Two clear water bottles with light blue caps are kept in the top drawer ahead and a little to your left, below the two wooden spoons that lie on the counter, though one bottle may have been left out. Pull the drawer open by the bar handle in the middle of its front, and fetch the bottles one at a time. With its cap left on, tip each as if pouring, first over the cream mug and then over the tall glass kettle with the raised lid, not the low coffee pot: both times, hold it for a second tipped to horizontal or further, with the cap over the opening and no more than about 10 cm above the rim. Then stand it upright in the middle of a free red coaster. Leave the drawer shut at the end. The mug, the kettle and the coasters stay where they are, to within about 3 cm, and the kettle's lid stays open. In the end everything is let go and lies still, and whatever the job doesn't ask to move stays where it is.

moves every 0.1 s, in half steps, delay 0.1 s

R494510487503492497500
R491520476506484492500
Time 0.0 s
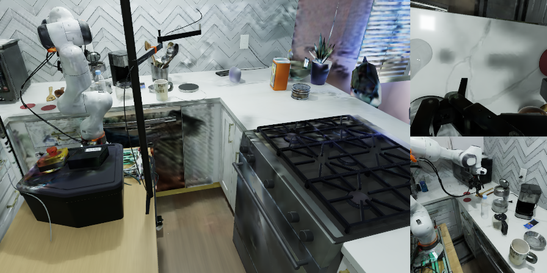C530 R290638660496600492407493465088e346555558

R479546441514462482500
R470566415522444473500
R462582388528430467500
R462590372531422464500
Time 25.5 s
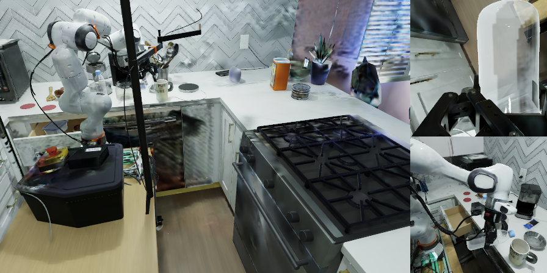C530 R419638644533586460410541515060e355556560

R525484580442490508490
R514490571453492509490
R507496556469494509490
R508498542482494509490
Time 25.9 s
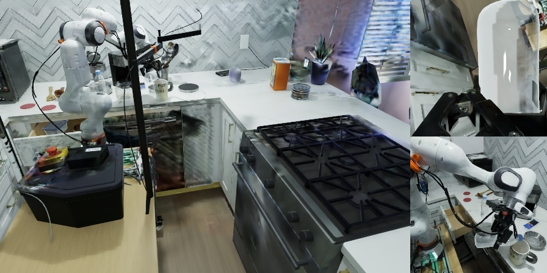C530 R421636650533574441410543504060e355557581

R507498531490494509490
R505500524494492510490
R504502522496492509490
R503504520496492509490
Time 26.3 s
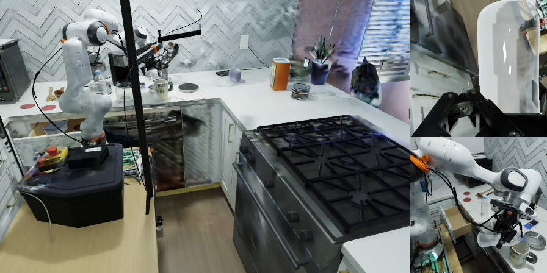C530 R421635652532573439410543503060e355559587

R505506517496494507490
R504506513497496505490
R504506507
R501502504
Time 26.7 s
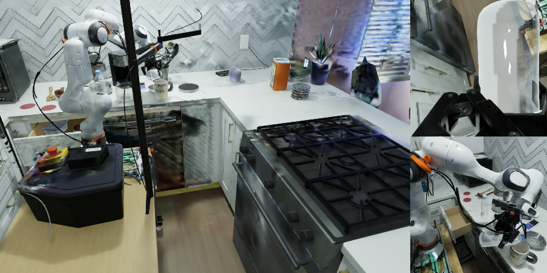C530 R422636654531573439408540500060e355560589

hold
hold
R497498497
R497498497
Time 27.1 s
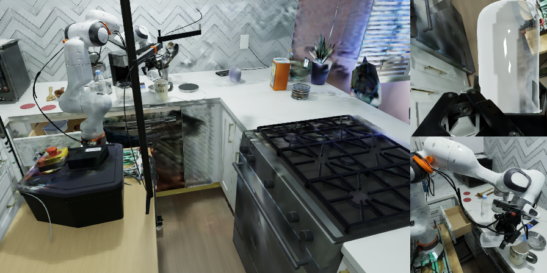C530 R422635654531573439408539500060e355560590

R497498497
R497498497
R499498496
R499498496
R499500496
hold
R497502497
R497504497
R499504496
R499504496
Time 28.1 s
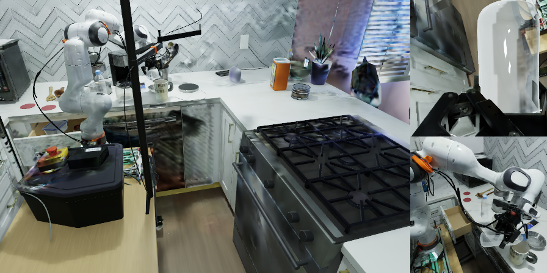C530 R422635654531573439408539500060e355560589

hold
hold
hold
hold
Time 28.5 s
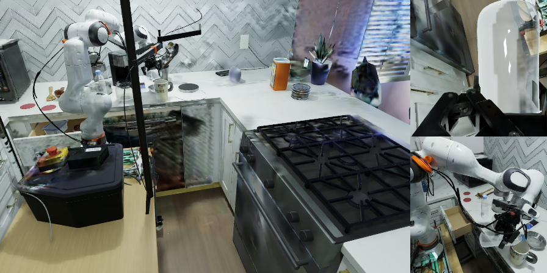C530 R422635654531573439408539500060e355560589

hold
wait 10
R501502496506500498490
R500506492514500498490
R498512480530500496490
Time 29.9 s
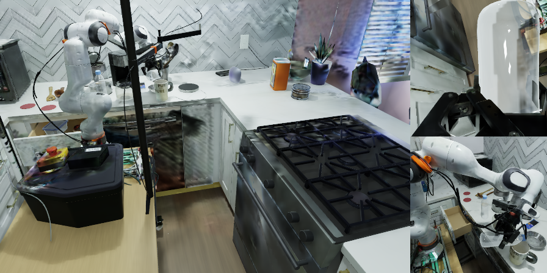C530 R422636654532574441408540501060e355559586

R497516466545500496490
R489514460555496495490
R480512458558490492490
R455502481554476487490
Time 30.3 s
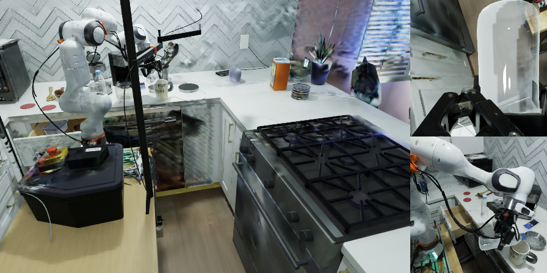C530 R422639653535584459410542510060e355556572

R433498504550464484490
R402486542541448476490
R383476572533436470490
R372468592526430466490
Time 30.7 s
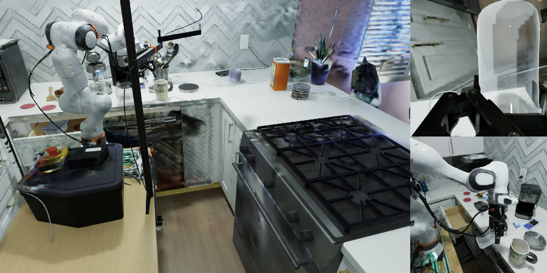C530 R411637658550586489414550500060e353555552

R373464602523428462490
R380462604521428463490
R385460607518428462490
R387460607518428462490
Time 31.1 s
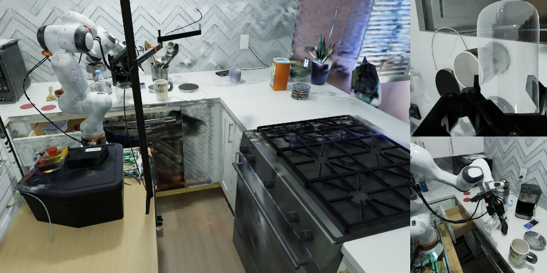C530 R390632674564574521430567477060e352557544

R385458609518430462490
R385458609518430462490
R387456609518432462490
R394460603514438463490
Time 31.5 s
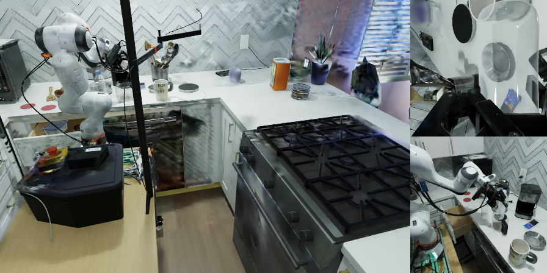C530 R371626690563556553457583464060e350557544

R401466598511446466490
R415472588507456467490
R424470584505464467490
R436470574502476470490
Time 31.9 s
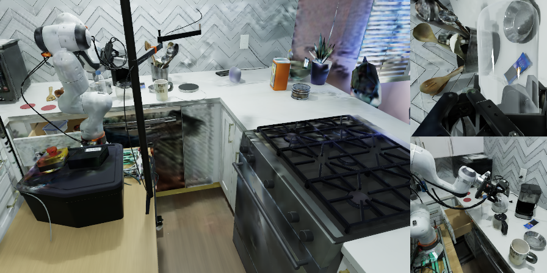C530 R357622700555543572483590460060e349556547

R446470567500484471490
R454472557498492471490
R464472550498498469490
R469474544495500468490
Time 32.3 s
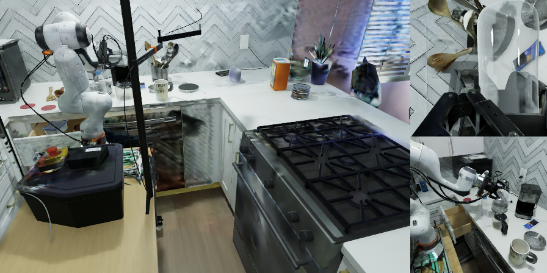C530 R348620705554536576497591459060e347555552

R470474542495502468490
R476474540494502471490
R481476536495502474490
R489478534496502478490
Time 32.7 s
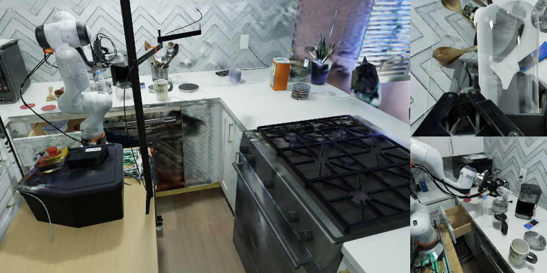C530 R343619708558530576507590458060e345555556

R496480530495502483490
R501482527496502487490
R505482524497502490490
R506482521497504490490
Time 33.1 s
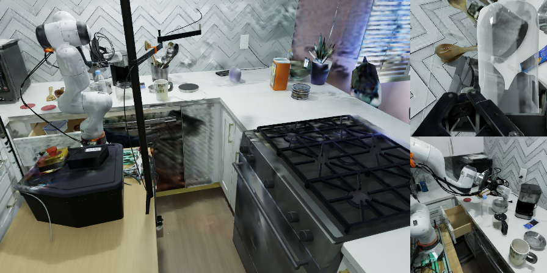C530 R341618709559529576511590457060e345555559

R506482521498504492490
R505484519498502492490
R503488518498502494490
R504494513
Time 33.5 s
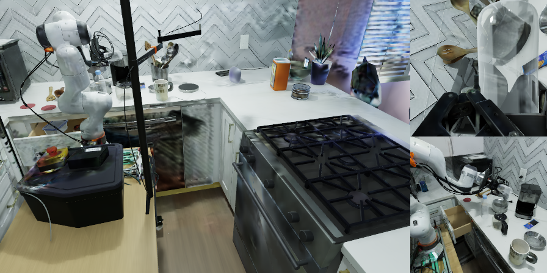C530 R342616711560528575513589457060e344555560

R502498508
hold
hold
R503500497
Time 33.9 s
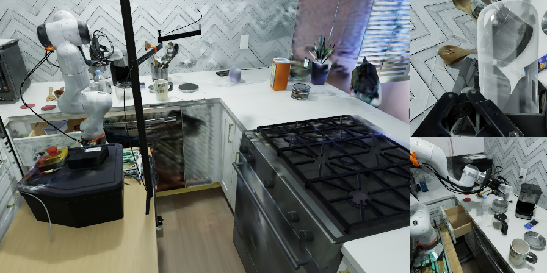C530 R342616712561527574514589456060e344555562

R503500495
R501500496
R501500496
R501500496
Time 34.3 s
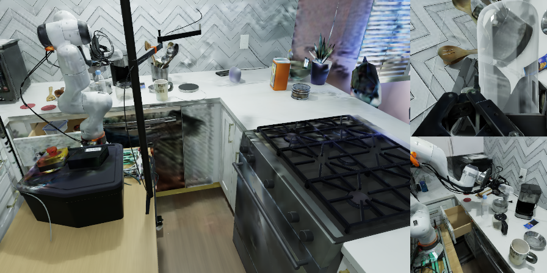C530 R342616712561527574514589456060e344555561

R501500496
R501500496
R501500496
R501500496
R501500496
R501500496
R501500496
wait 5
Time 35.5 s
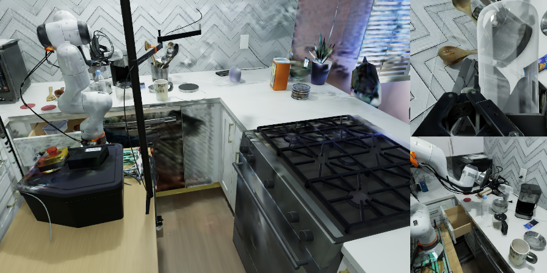C530 R342616711561527574514589456060e345555560

hold
R508502498502500506490
R517506495501500512490
R537514485506500529490
R556520476508500543490
R544518465509500554490
R525512456510500557490
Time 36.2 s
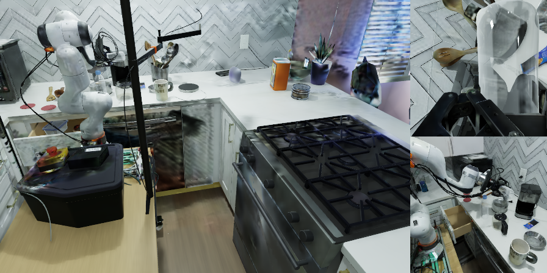C530 R348619710555535576500591458060e347555556

R464502446508498558490
R413494441506498557490
R367486440505496555490
R340482441504496553490
